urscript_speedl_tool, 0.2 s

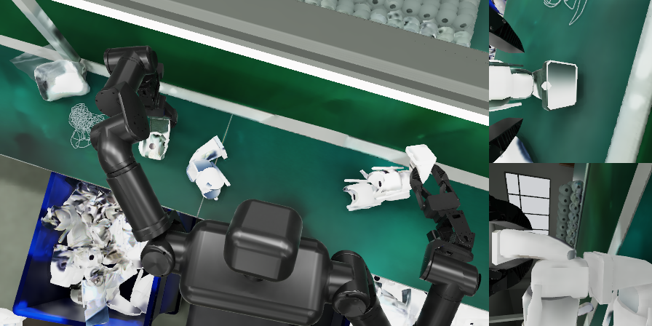R 516 1168 268, -16 32 93, -98 4 -18, 46. L -302 1332 455, -6 96 -28, 100 5 -7, 94. Camera 1422, 0 97 24, 100 0 0

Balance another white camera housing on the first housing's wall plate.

speedl(in_tool([0.019, 0.002, 0.011, 0.00, 0.00, 0.00]), a=5) # right
rq_move(255) # right
speedl(in_tool([0.000, 0.000, 0.000, 0.00, 0.00, 0.00]), a=5) # left
rq_move(0) # left
